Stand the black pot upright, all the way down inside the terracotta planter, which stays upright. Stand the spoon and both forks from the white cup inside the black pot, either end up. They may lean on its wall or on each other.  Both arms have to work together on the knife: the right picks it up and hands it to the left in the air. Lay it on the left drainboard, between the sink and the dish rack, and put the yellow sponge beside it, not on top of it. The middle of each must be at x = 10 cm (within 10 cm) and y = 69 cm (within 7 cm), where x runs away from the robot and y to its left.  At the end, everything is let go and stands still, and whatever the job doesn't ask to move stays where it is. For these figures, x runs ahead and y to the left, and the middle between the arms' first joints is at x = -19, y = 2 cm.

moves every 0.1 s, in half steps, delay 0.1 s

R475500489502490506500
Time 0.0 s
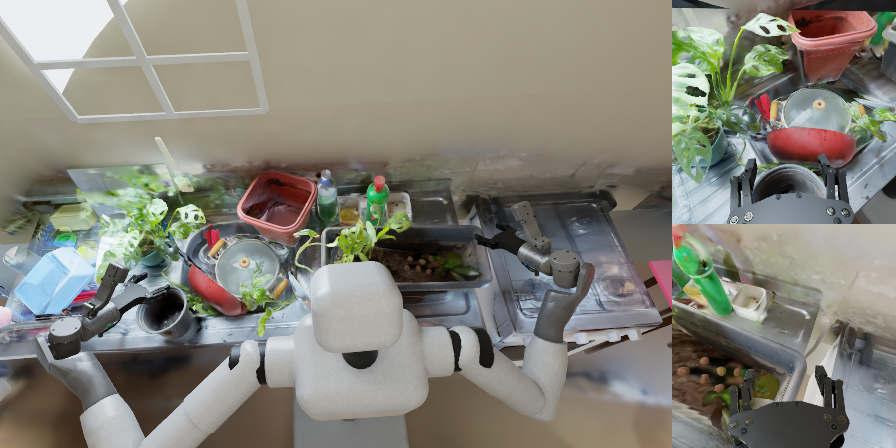C561 R613753388464558573589499545072e620756274 L375753352537556574589501454073e401724241

R449502479502480512500
R414504464503464522500
R389506453504452530500e501484472
R387508452505450532500e508478474
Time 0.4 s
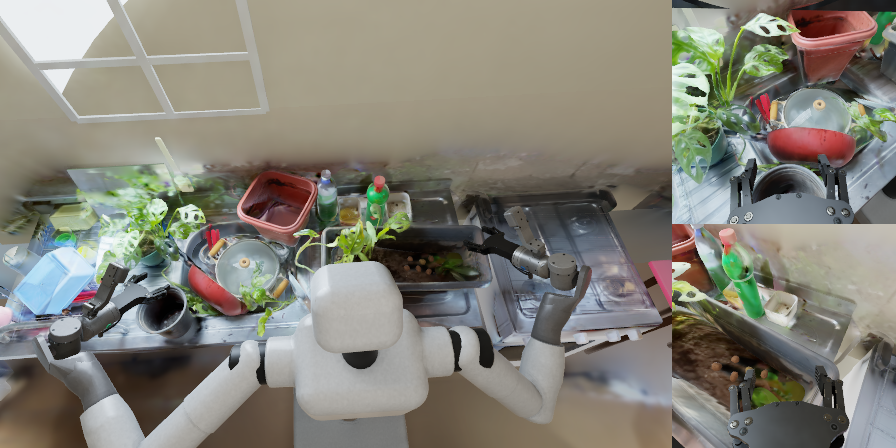C561 R599752383443550566578508562072e619756272 L375753352537556574589501454073e401724241

R392516450501452529500
R388512449501450529500
R387506452504450530500e523478511
R387506452506448530500e536464519
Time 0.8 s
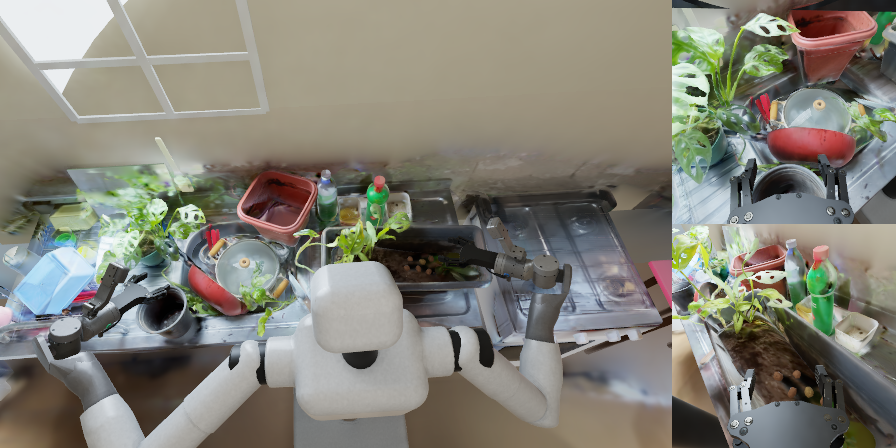C561 R576752373414531541548519586072e620754271 L375753352537556574589501454073e401724241

R387516447503446527500
R383518442502446518500
R380516439506448511500
R383520434510450499500
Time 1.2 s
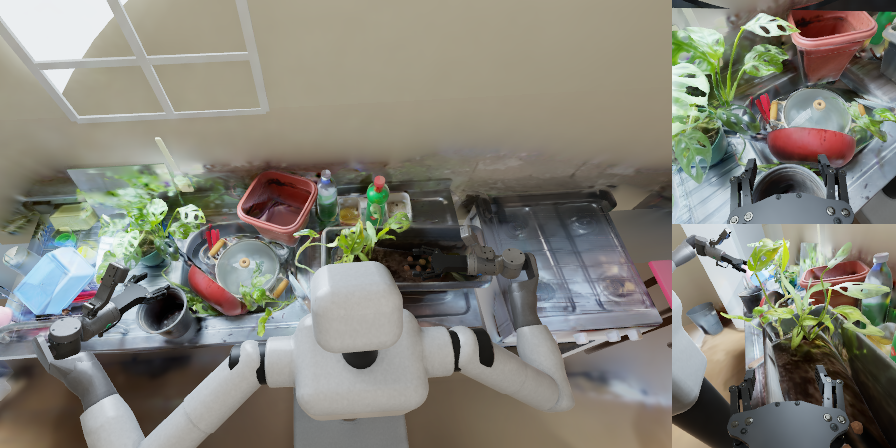C561 R553755362401515507510521597072e627748279 L375753352537556574589501454073e401724241

R384522432511450490500e531466586
R388524430516452478500e532458599
R395534426518452466500
R404530429521456461500
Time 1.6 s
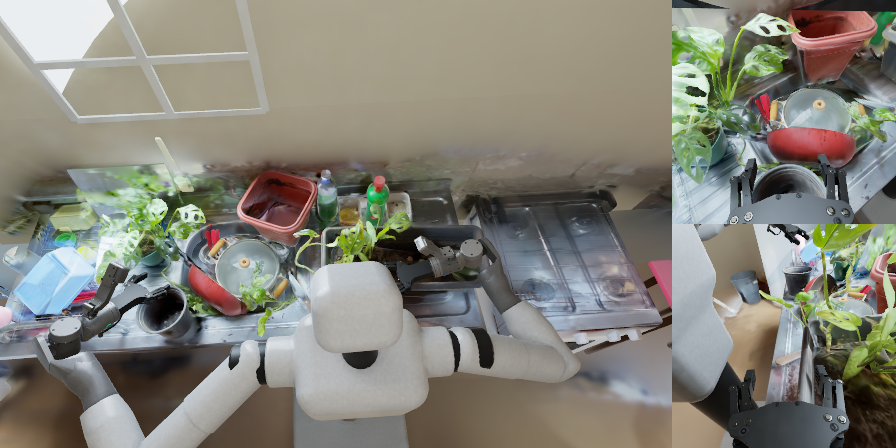C561 R530761349407527476479514597072e631745296 L375753352537556574589501454073e401724241

R410524435524460460500
R418522439526464459500e459508622
R421524440526464459500e442500640
R424530452530466458500
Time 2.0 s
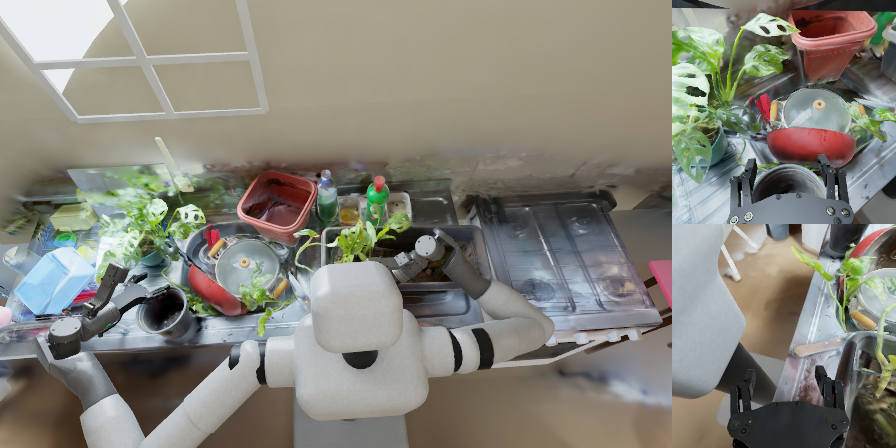C561 R513769336429558460458510590072e623748318 L375753352537556574589501454073e401724241

R422528457533466461500
R423530471538466464500
R427532485541466465500e365422645
R433536508547470469500e365404620
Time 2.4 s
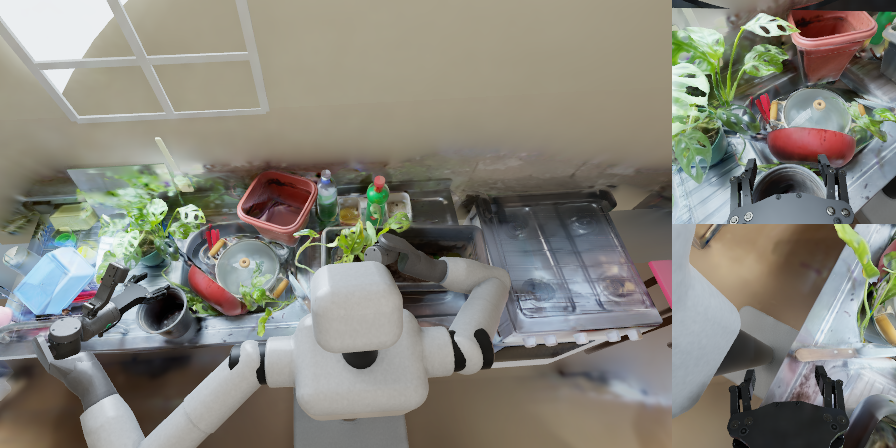C561 R498776329457583465441504581072e602744346 L375753352537556574589501454073e401724241

R438538528552472474500
R443538543554472479500
R448536552556472485500
R454534562556474491500e412410526
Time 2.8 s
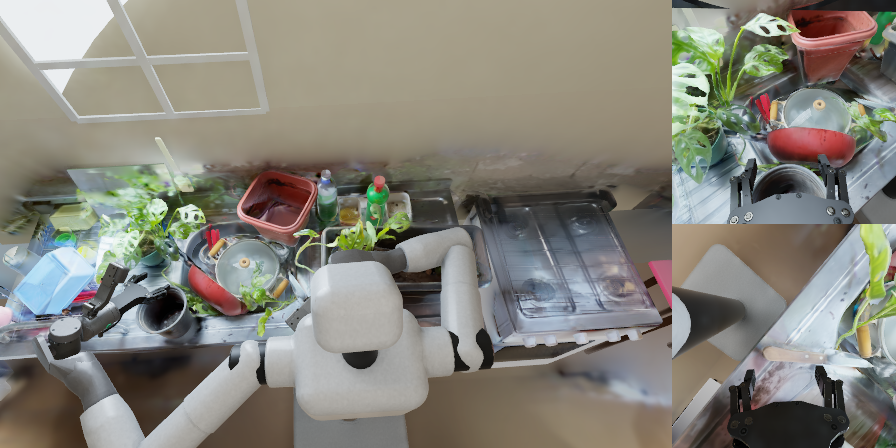C561 R485784335476597492426487567072e577727363 L375753352537556574589501454073e401724241

R457532567555474494500e423412516
R468532572554468492500
R473532562550464492500
R480532547542458492494
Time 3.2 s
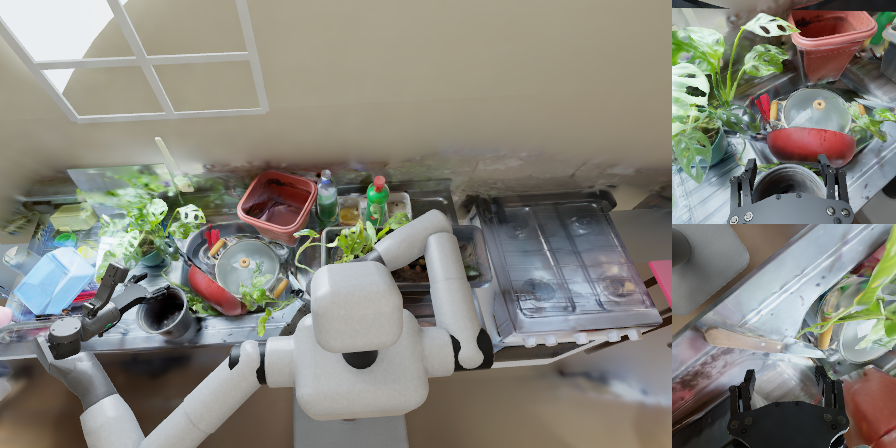C561 R476790349478594525414469541072e562713366 L375753352537556574589501454073e401724241

R484532535535452490494
R495530523529448486491
R501528515524446483494
R507526502517446482491
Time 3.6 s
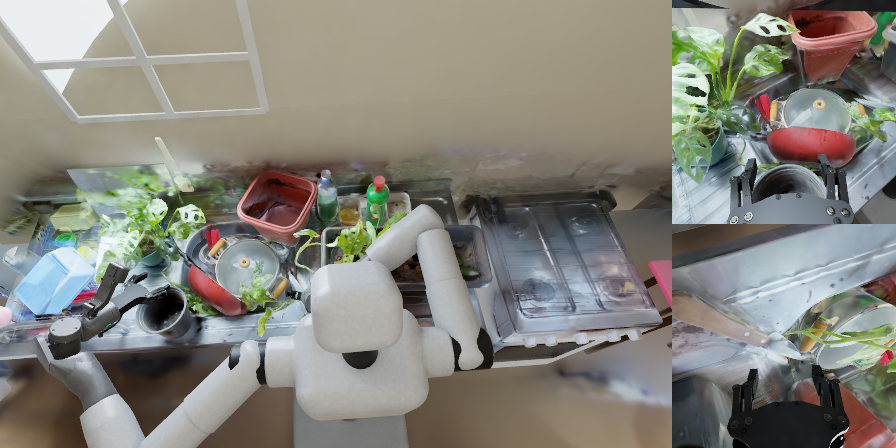C561 R473796355473589538405470501064e555706365 L375753352537556574589501454073e401724241

R511524494512446479493
R514520487507444478490
R518518483505446477493e513502502
R520518478502446476490e516514505
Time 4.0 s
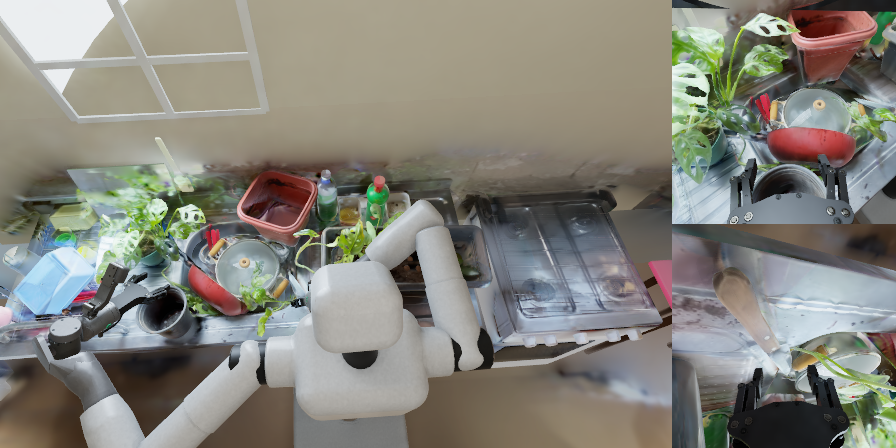C561 R475801353471590533409486460053e554700364 L375753352537556574589501454073e401724241

R519520470498448475493
R509510484500470487495
R503502501501492497500e503506501
Re507510502
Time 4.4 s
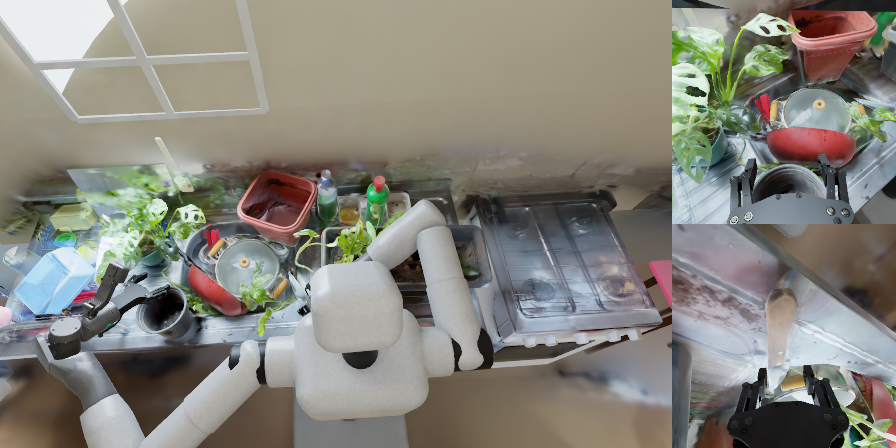C561 R478803349474593526423496436044e555701364 L375753352537556574589501454073e401724241

hold
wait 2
R500504500
R502506499
R503510501
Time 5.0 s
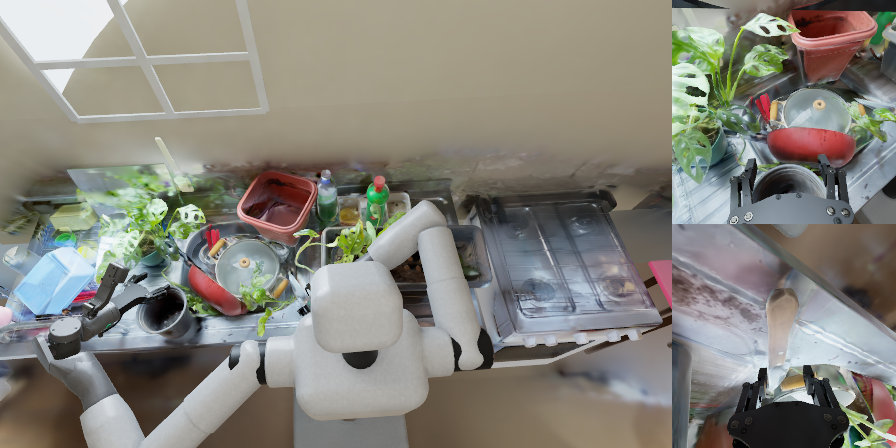C561 R478804349474593526423496436044e556702365 L375753352537556574589501454073e401724241

R503508501e514534504
R503508501e516540505
R501510497
R500510500
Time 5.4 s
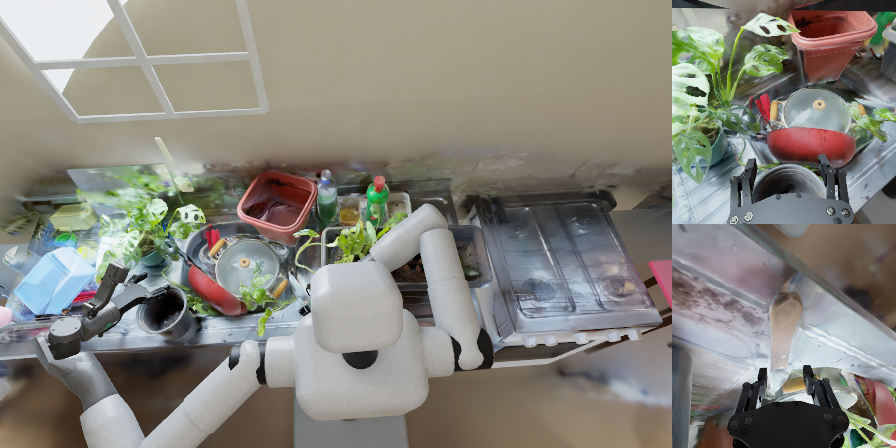C561 R478805349474593526423496436044e558707365 L375753352537556574589501454073e401724241

R501506502
R503508501499500498494e504522501
R503510501499500498494e507526502
R500510500
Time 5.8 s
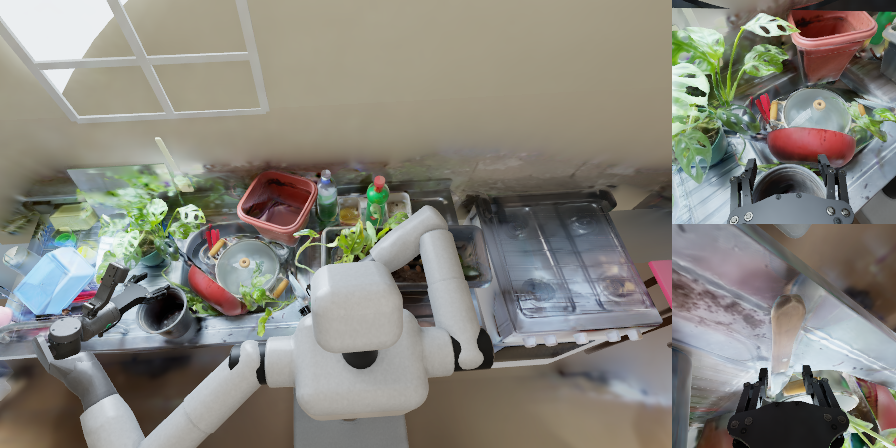C561 R478807350475593526423497436040e559709365 L375753352537556574589501454073e401724241

R500506500
R501506502
R503510501
R503512501e506522500
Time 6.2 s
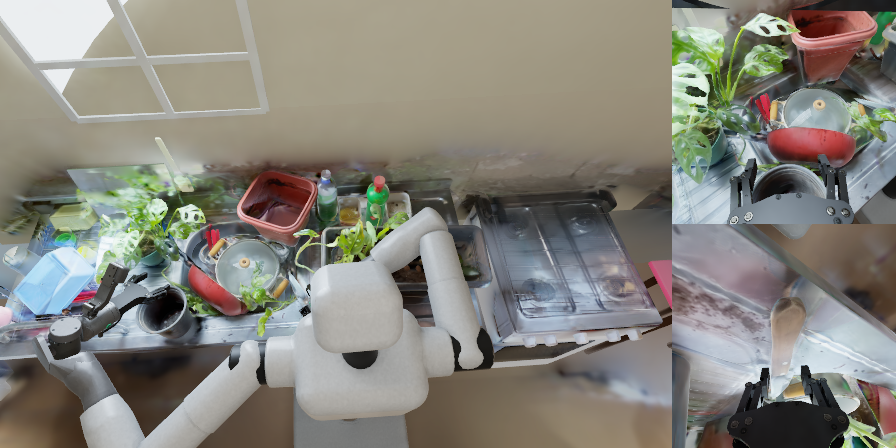C561 R478808350475593525423497436038e559711365 L375753352537556574589501454073e401724241

R502508499e506522500
R501508497
R501508502
R503508501
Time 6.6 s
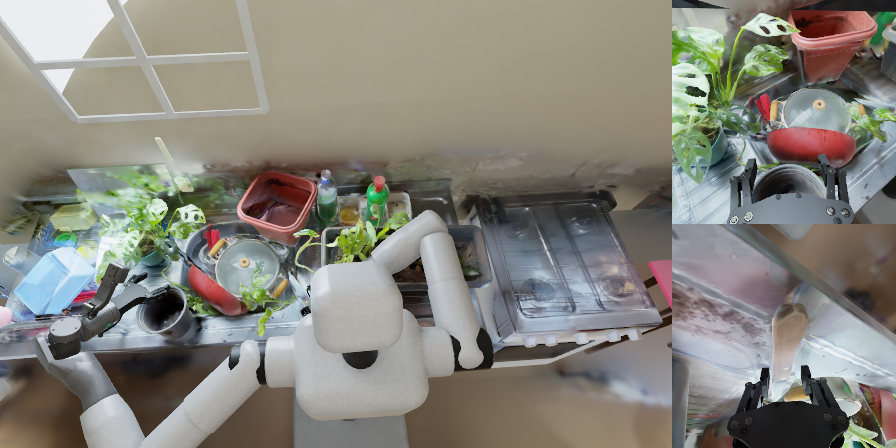C561 R478809350475593525423497436038e560714365 L375753352537556574589501454073e401724241

R503508501
R503510501
R503508501
R503508501e506518498
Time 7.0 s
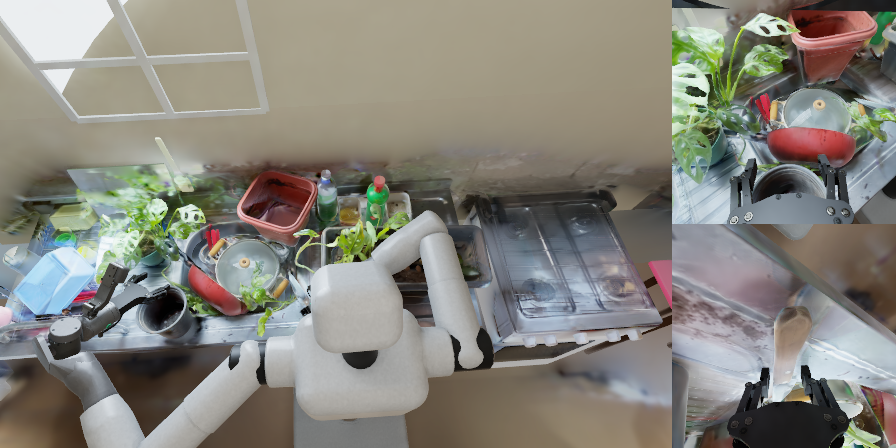C561 R479811350475593525423497436038e560715365 L375753352537556574589501454073e401724241

R501508502e506520498
R502508499
R500500500
hold
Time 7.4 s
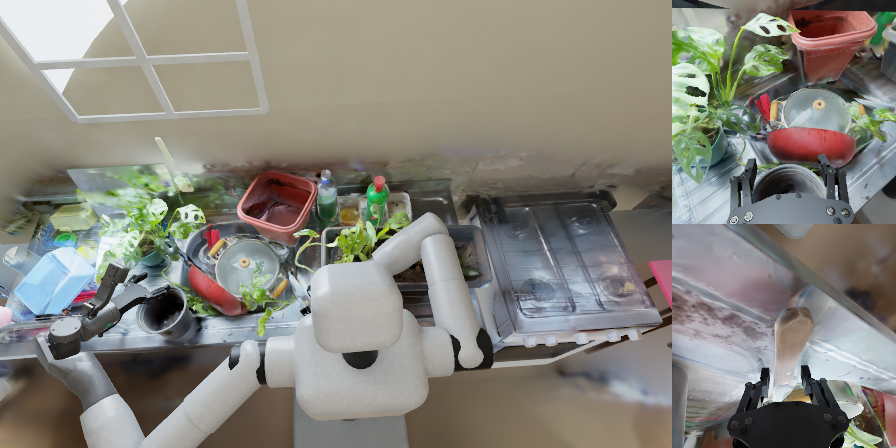C561 R478811351475593526423497436038e561717365 L375753352537556574589501454073e401724241

hold
hold
R500500500500500500462
R500500500500500500462
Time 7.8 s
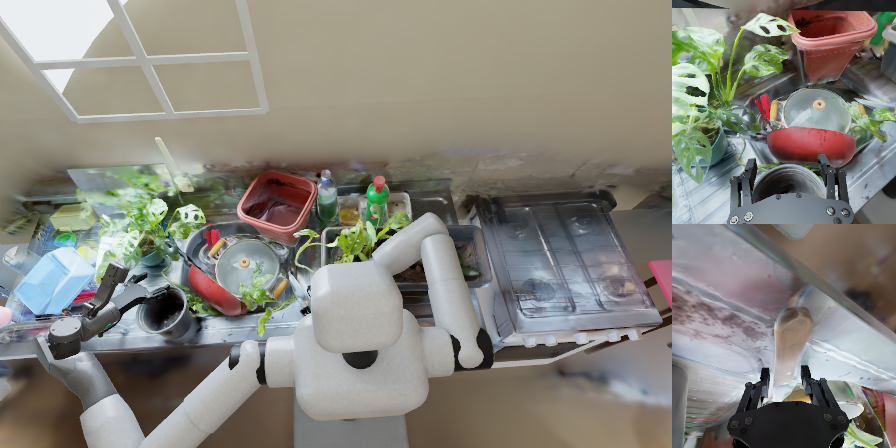C561 R479811351475593525423497436032e561717365 L375753352537556574589501454073e401724241

R500500500500500500474
R500500500500500500475
R500500500500500500475
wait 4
R497482499 L509496497503498490500
R494464496501500502490 L518492496507496483500
R477434489501498523490 L531486492514494468500
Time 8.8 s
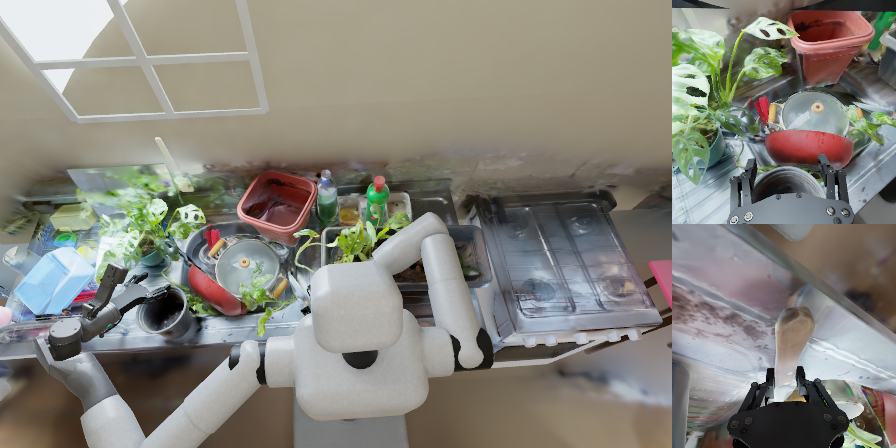C561 R479809350475594525423497437026e562716365 L377752352539553575589498455073e402725240

R464418482501496542490 L542478488519492456500
R464428481499494553490 L545480485519490449500
R464444481498494558490 L548478486518492447500
R464440487496498556490e586542486 L550478485516494448500e538520474
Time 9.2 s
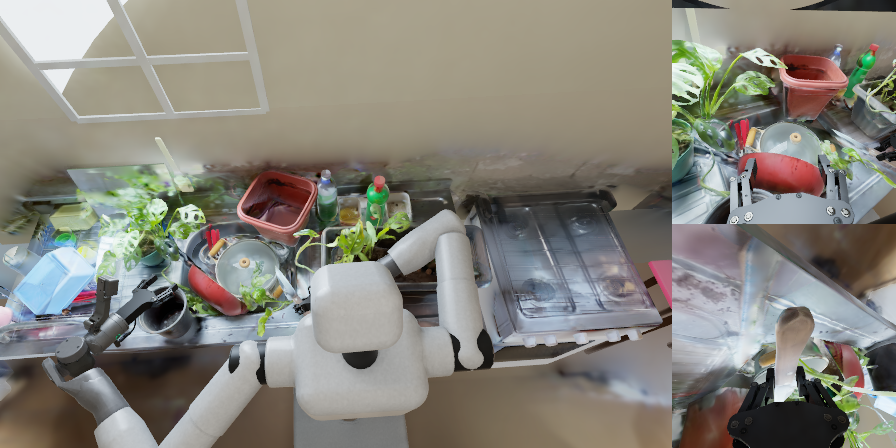C561 R470794348447581525430474434026e573715365 L385748349548529583587475459073e408731236

R458428489494498557490e576546481 L551476487514496449500e536512475
R446404502493500553490 L552480485508500449500
R443392511493500547490 L554478486507502447500
R438378521493502542490 L555474488507506447494
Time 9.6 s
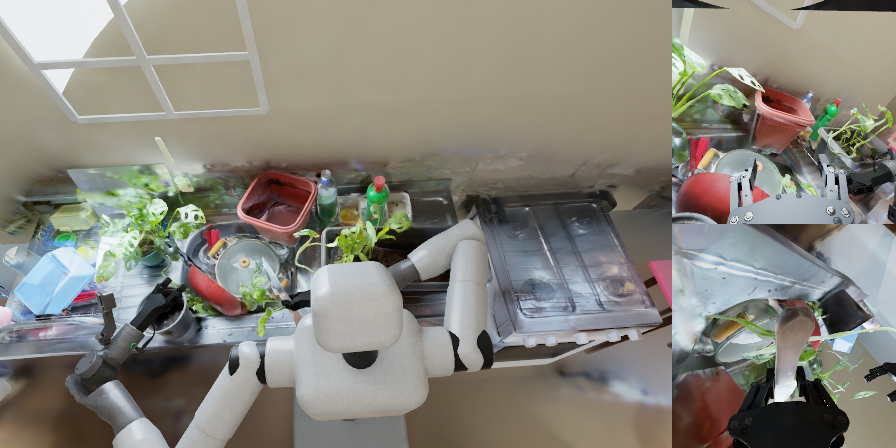C561 R461778347420556521446447434026e585721363 L395742347552502586573447457073e415735232

R441382526493502534490 L557472487505508446494
R440378529494502532490e491516499 L557470487501512447493
R438376529496502531490e482518502 L557470487500516449500
R439378525493502530490 L557470489498522450493
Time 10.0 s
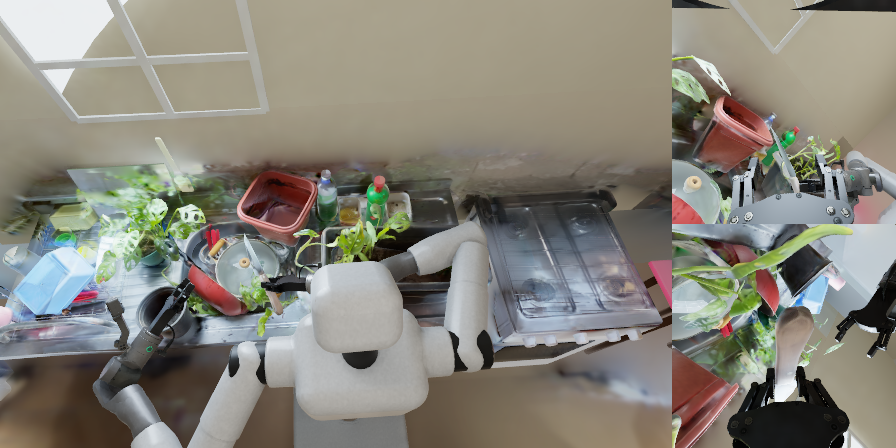C561 R449754352409536520460433438026e586722362 L406735344554479582545425451066e421738230

R439378525493502530490 L557472489496526451495
R439376527495502529490 L558472491493530456492
R439376527495502529490 L556470491494532458494
R439374527495502529490e446514503 L556470491492536458491
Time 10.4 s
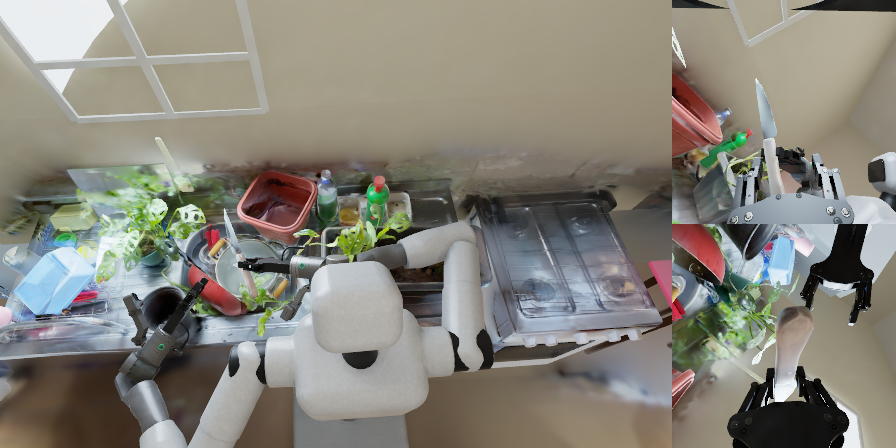C561 R437731357404518520474423442026e579724364 L417729342558462572508415449058e420738229

R439376527495502529490e442514503 L554472492491538461494
R465426516496500518490 L534484495494522477500
R489474504498500507490 L512496498498506494500
hold
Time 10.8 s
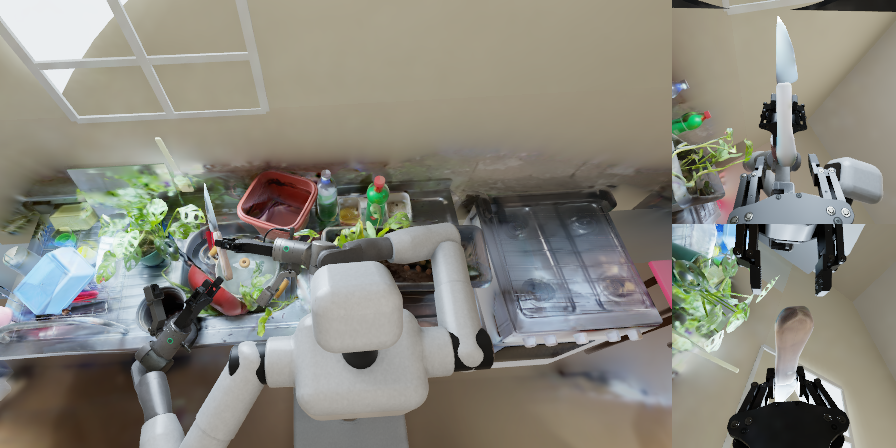C561 R428712361402504520485418444025e570725364 L425724340562452562480414453051e417736231

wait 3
L508494510
L513488519502500499500
L525476531506500500500
L532468540506500500500
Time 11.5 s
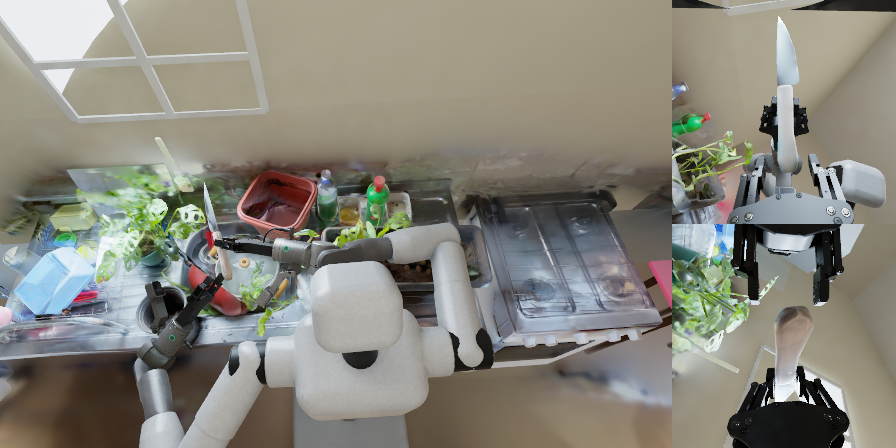C561 R428712361402503521485418445025e570725364 L427723343561452563481414453051e416735232

L536468536504502499491
L534474531502502499491
L520486516500502500460
L510494503500502500460
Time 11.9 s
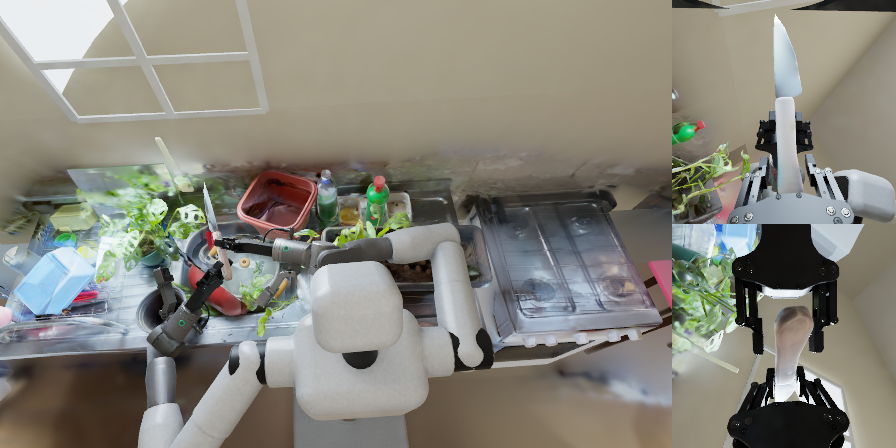C561 R428712361402503521486418445025e570725364 L433717350561450562480415451038e412735234

L502498499500500500468
L502498499500500500474
L502498499500500500474
L502498499500500500474
L500500500
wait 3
R500500500500500500522
R500500500500500500522
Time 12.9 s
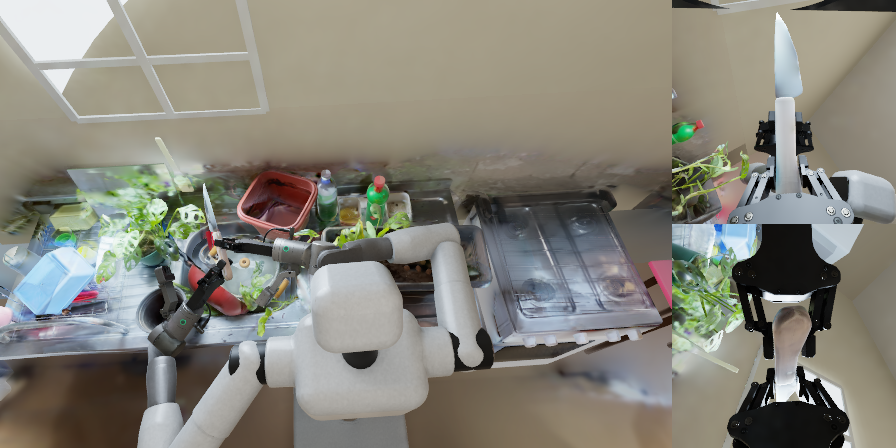C561 R428712361402503521486418445026e570725364 L433717350561450562480415451027e412735234

R500500500500500500519
hold
hold
hold
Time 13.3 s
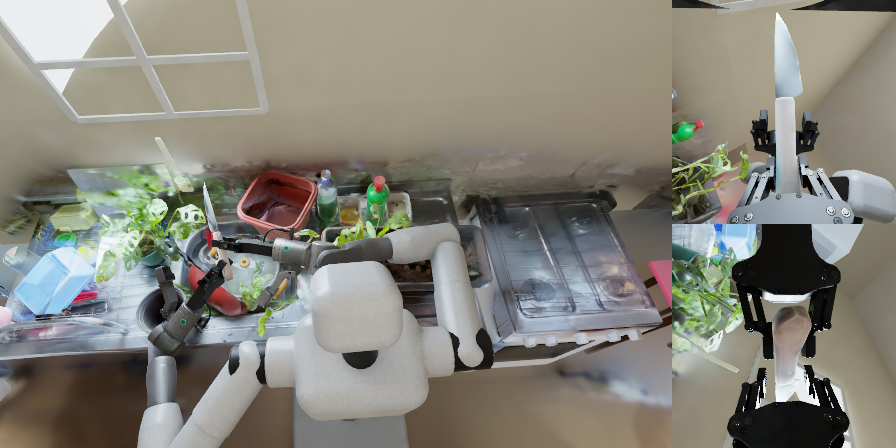C561 R428712361402503521486418445046e570725364 L433717350561450562480415451027e413735233

hold
R506500500 L485512486496494506490
R512500498 L467524471492486513490
R530500496497500499500 L436546448483472525490
R542498494 L417558431475464532490
R556494496492498494500 L407564424472458535490
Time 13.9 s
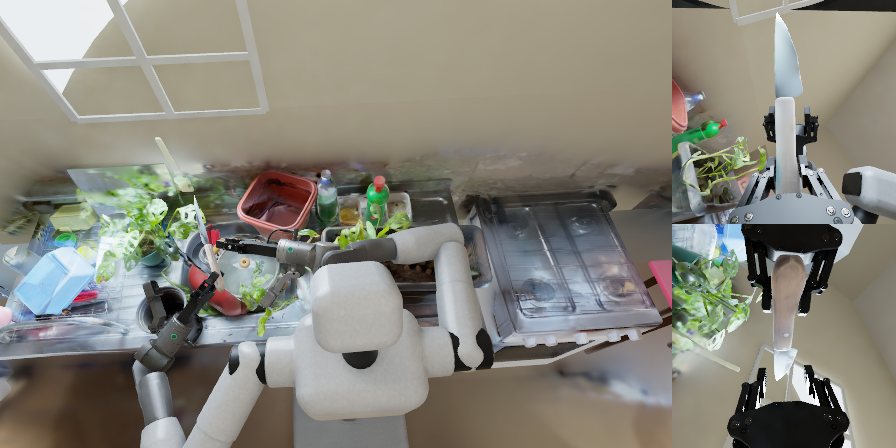C561 R431712360402504520485418445046e574725364 L425724342559464572497410457027e421732227

R564494497485494488500 L409564423472458537490e595482457
R569486504483494487500 L408562421474460536490e589494470
R568482507482494485500 L405558420476460536490
R568480507485496486500 L407560424474460536490
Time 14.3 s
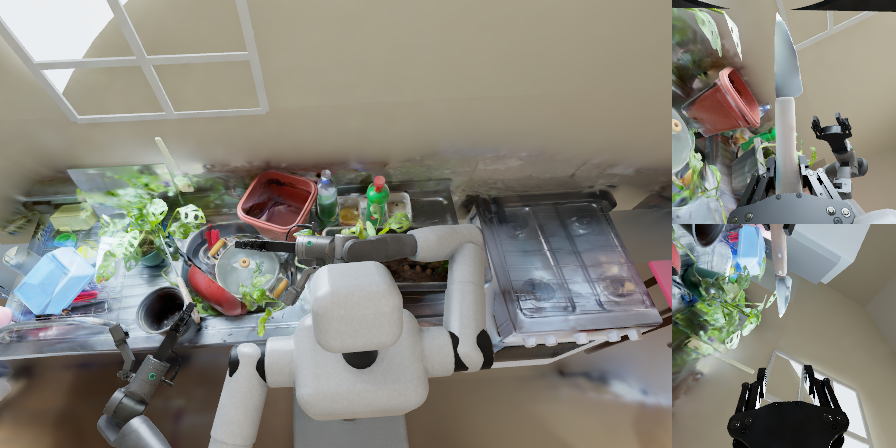C561 R444712359402515514480413455046e585724362 L408738327541493591531407479027e439727219

R568480507485496488500 L405562427470462536490
R568484507488498489500e550502481 L404566433468470536490e524502496
R567484511491500492500e550506479 L401570439465476535490e505512503
R566488507490498495500 L395566453465484533490
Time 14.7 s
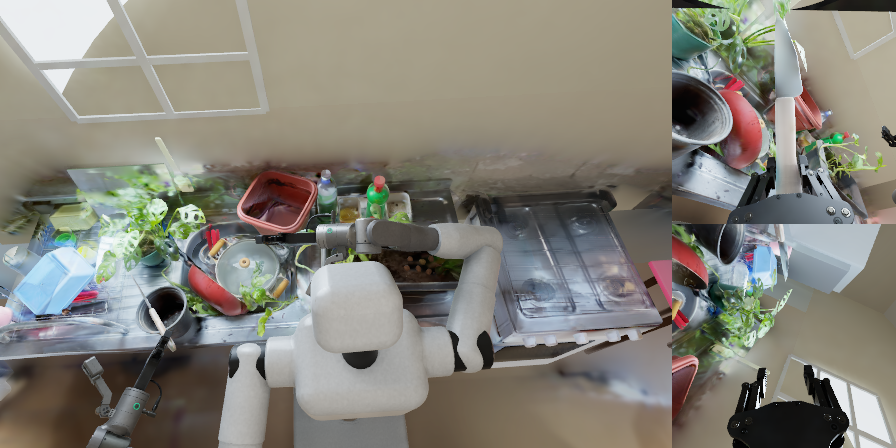C561 R457709360404525509473411463046e596721359 L389752313518522596556417509027e446725217

R568490508492500494500 L394570462462490532490
R569492510494502494500 L395574477458500531490e427500516
R566492509494502496500 L394576485453504529490e413504525
R567492511494502496500 L394570504453512529490
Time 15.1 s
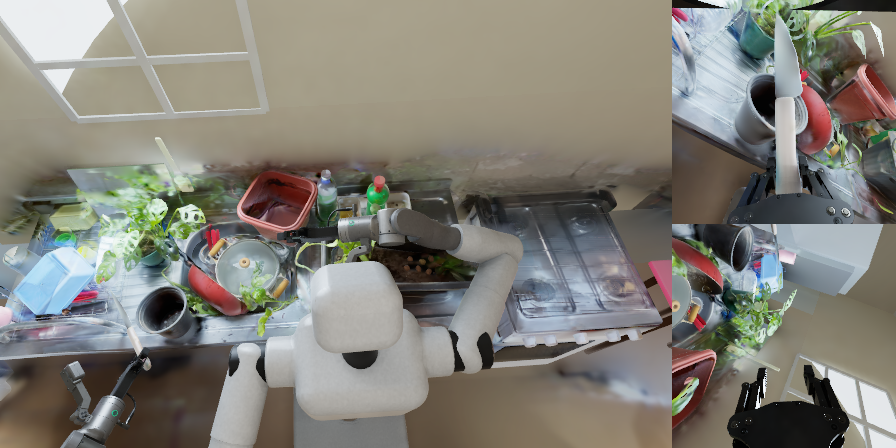C561 R470708361405530507470410469046e606721353 L368768306505552585572439533027e436724219

R569492510 L396574510452516527490
R569492510497502497500e547508459 L404580522457524529490e395496557
R568494508e543510458 L412582528462528532490e407510563
R566494509497502499500 L437568551479536532490
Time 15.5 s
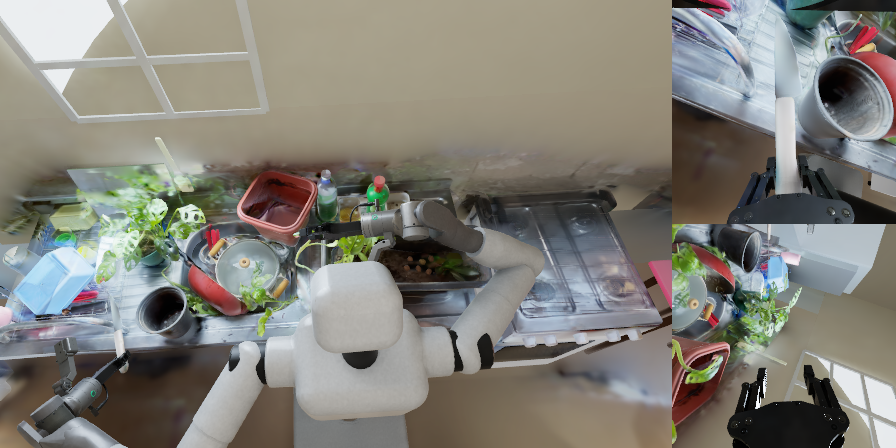C561 R484706362406533506467410471046e617721346 L347784308501578563587468538027e416723228

R567496511497504497500 L457562559490544533490
R567494511 L476560561498548530490e459530546
R568494508497502497500 L487558561503548528490e469540544
R569494510 L494554551506534519490
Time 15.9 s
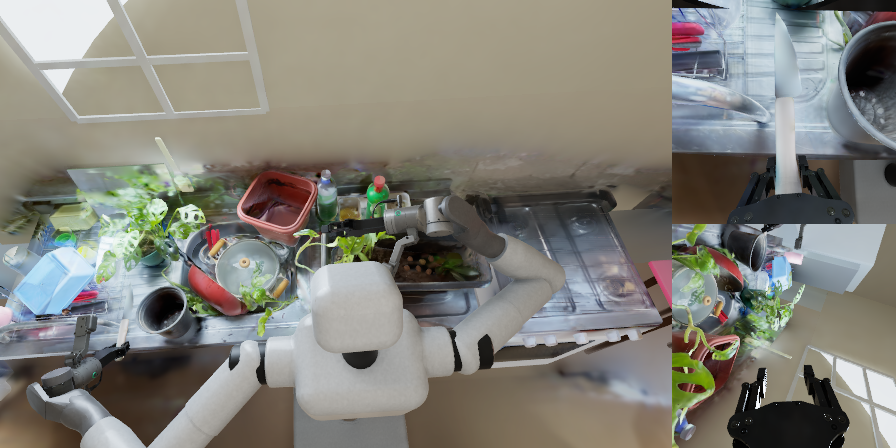C561 R497705363406534505466410474046e625720336 L339797320501582557599493509027e404726238

R568494515497504499500 L497554528503518509490
R568494513497506499500 L496548508501506504490
R568494513497504497500e527494449 L499538503
R541496509e512502473 L498522501
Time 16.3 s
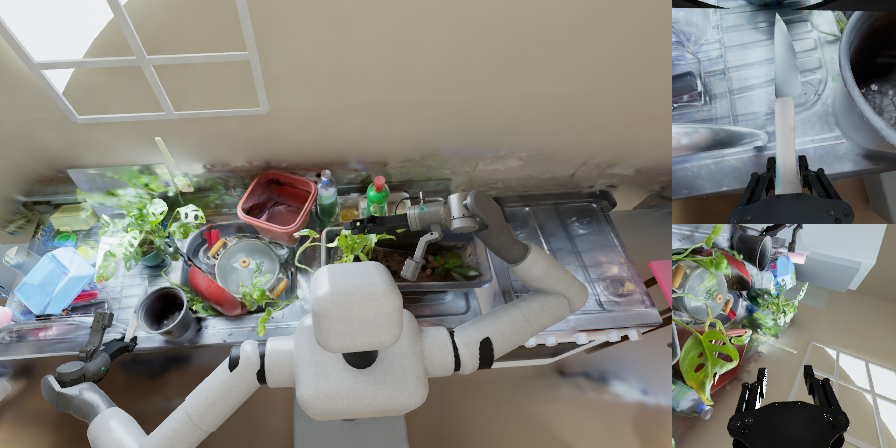C561 R510704364407536506464410476046e632717325 L338807325502580559600500496027e401730243

R515498508 L498506501
hold
hold
hold
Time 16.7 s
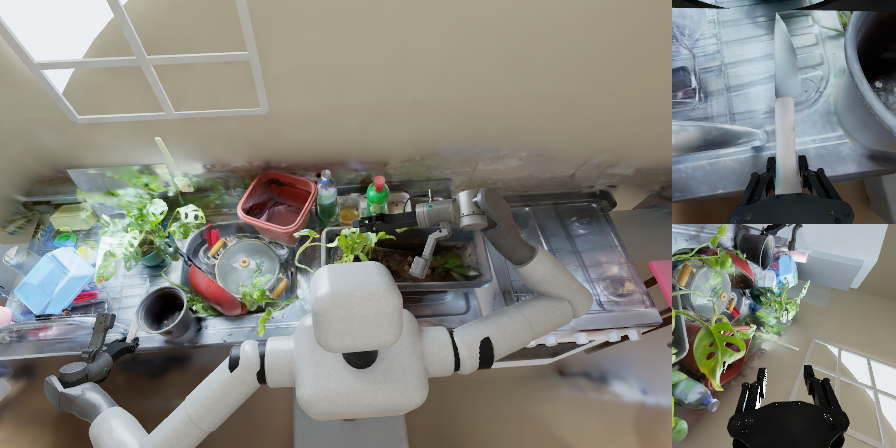C561 R514703365407536506463410477046e634717323 L338809325503580559600500496027e401731244

L497500499500500500516
L497500499500500500516
L500500500500500500514
hold
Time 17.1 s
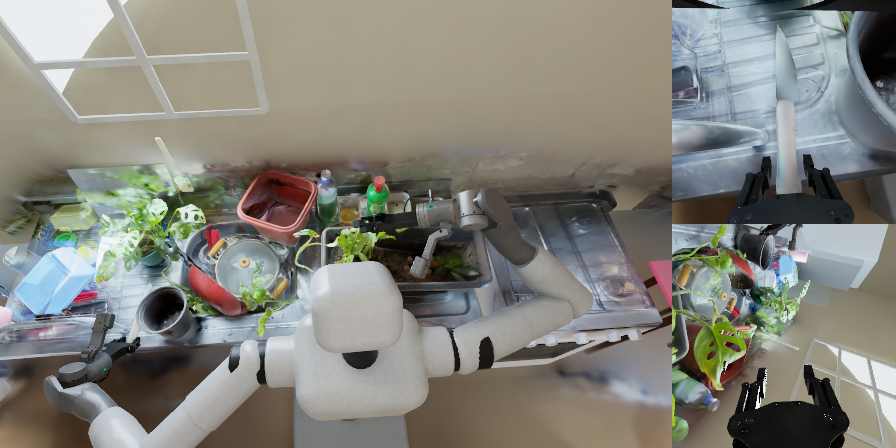C561 R514703365407536506463410477046e634717323 L338809325502580559600500496040e401731244

hold
hold
hold
L502482489
L504466475
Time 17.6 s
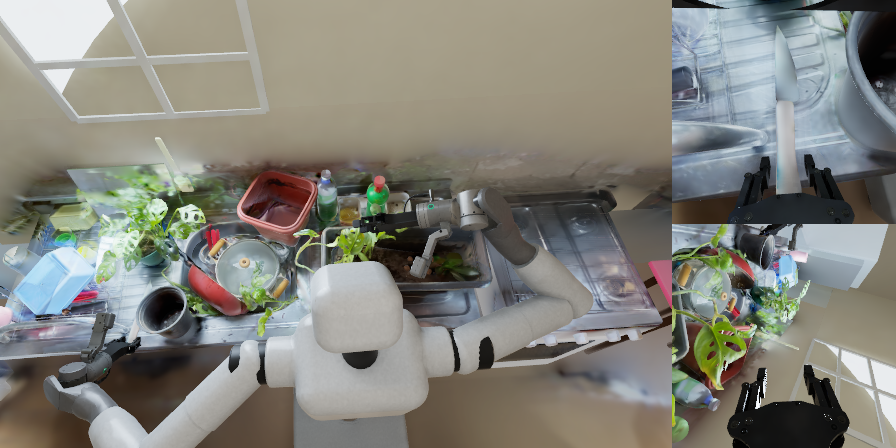C561 R514703365407536506463410477046e634717323 L338808325503580559600500496042e402731243

L528440465504500507500
L552420461510502511500
L569410462513504514500
L575412466515502514500e603514431
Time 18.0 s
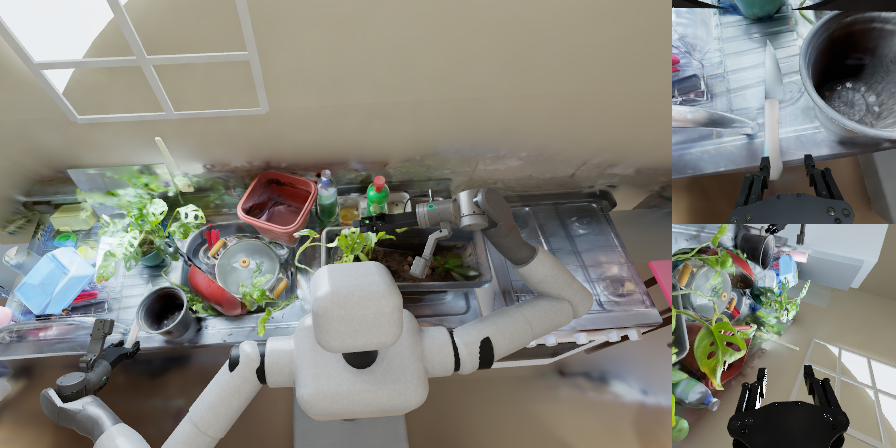C561 R514703365407536506463410477046e634717322 L345795318499577564600505496042e411728233

L580416473513504513500e602520446
L579414484511506513500
L582428504497512510500
L588442517487516504500
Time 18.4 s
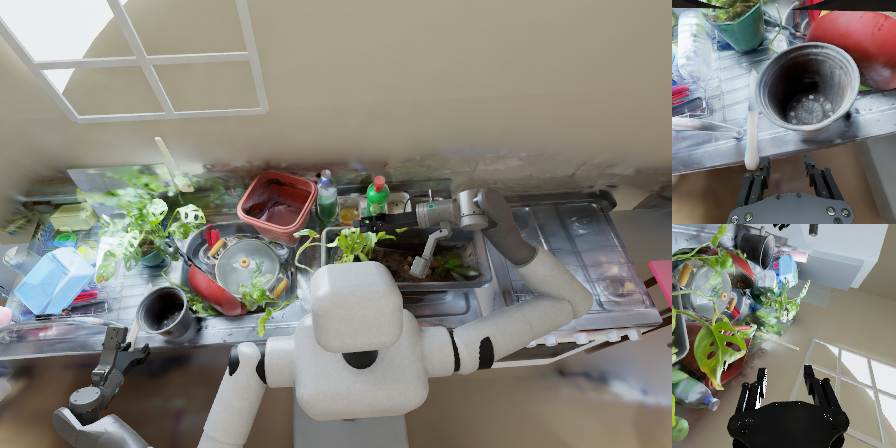C561 R514703365407536506463410477046e634717322 L361779314495573569599514493042e428729222

L584462543475524500500e470474506
L577482558463526498500e423472528
L565496579460528495500
L556508578457528491500
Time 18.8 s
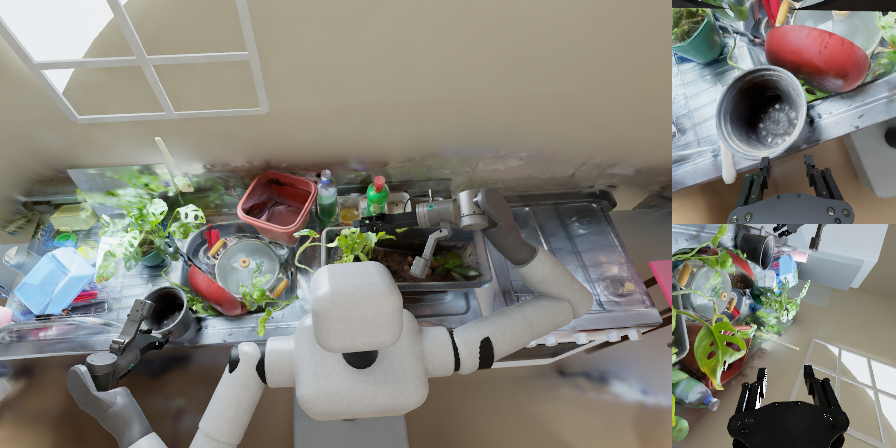C561 R514703365407536506463410477046e634717322 L377773323505585553597509476042e422723224

L531508547473518496500
L509504514492508501500e474498522
Le501510502
hold
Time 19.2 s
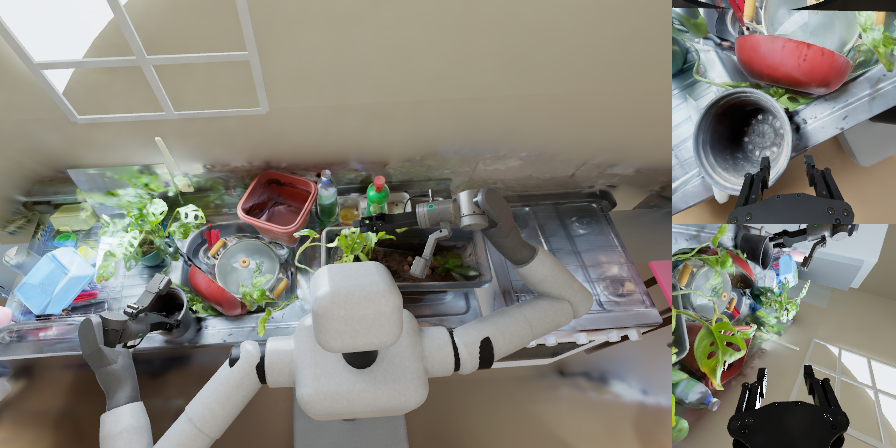C561 R514703365407536506463410477046e634717322 L382774330512592538594503465042e408717233

hold
hold
L501506504
L503512509
L506522519
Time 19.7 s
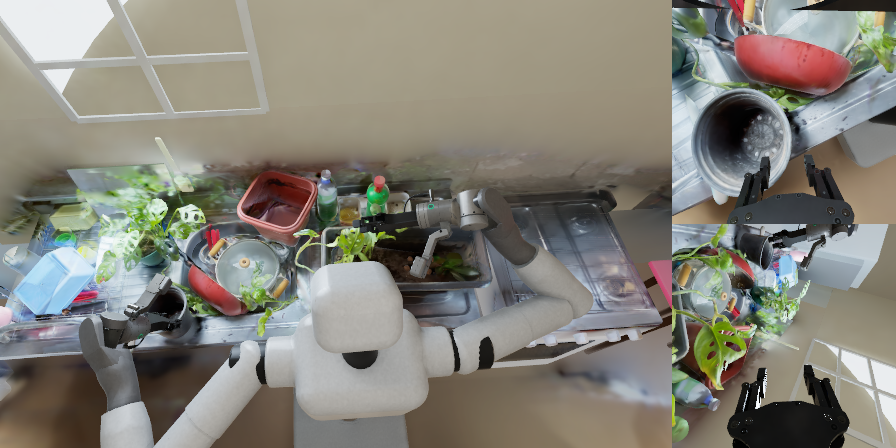C561 R514703365407536506463410477046e634717322 L382774331512592538594502466042e407718234

L510532524501500497500
L514534523501502496494e489530517
L511534520499502498494e490532514
L507532521502500499490
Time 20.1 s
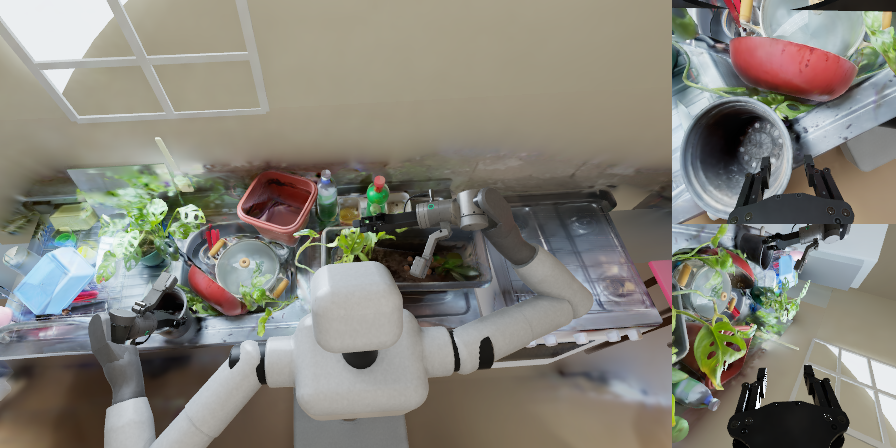C561 R514703365407536506463410477046e634717322 L384781334513592538594501465039e405721236

L506534519502500499493
L506520511500500500466
L504506505500502500469
L501500504500502500481
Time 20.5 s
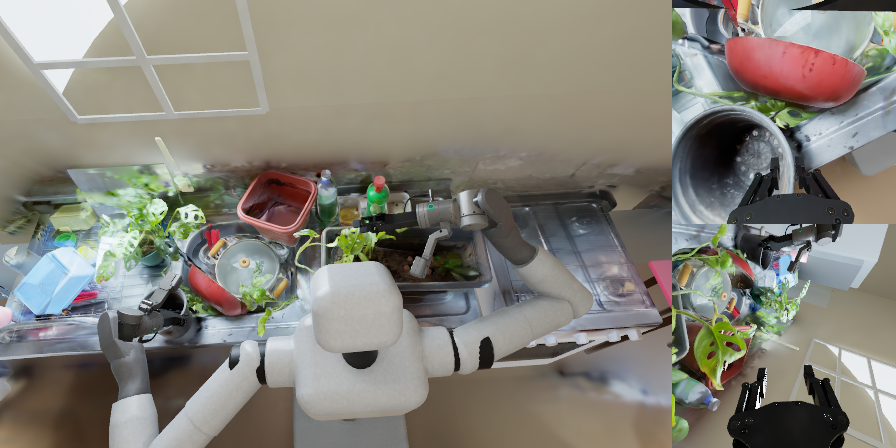C561 R514703365407536506463410477046e634717322 L385786337513591539594502466012e404724237

hold
hold
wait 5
L499482498
L499464496500498500496
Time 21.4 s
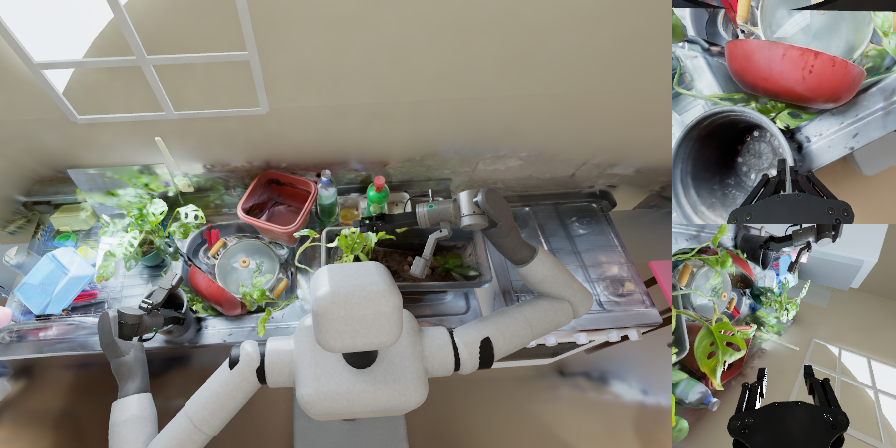C561 R514703365407536506463410477046e634717322 L385785337513591538594501465005e405724237

L486434477508480497496
L477410457515466493496
L471402445521454488496
L471404445525450487496
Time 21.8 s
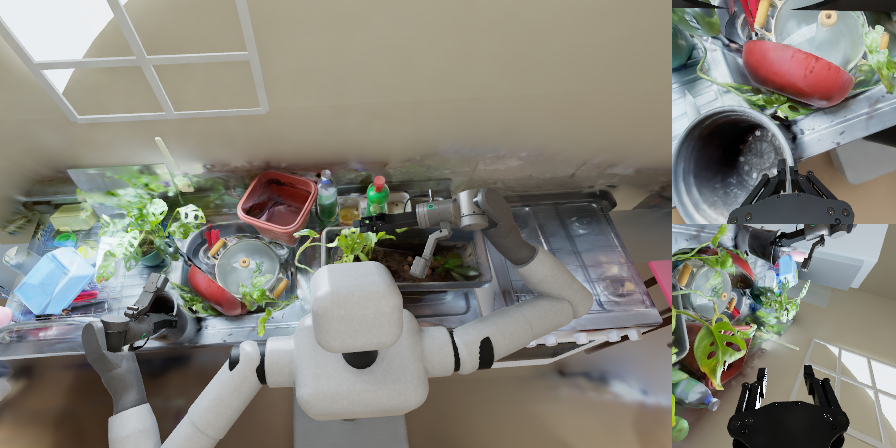C561 R514703365407536506463410477046e634717322 L383772331512588545598497481004e411725232

L499408490540464487497e570532464
L529408537552482486497e557554483
L551424569555502488497
L561436591558512491497
